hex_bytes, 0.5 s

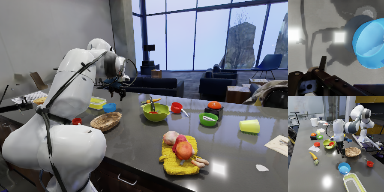R -247 384 1070, -21 97 11, -87 -24 42, 88. Camera 504, -2 33 95, 100 6 0

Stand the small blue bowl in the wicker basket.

7F583E8527F97F77FA000
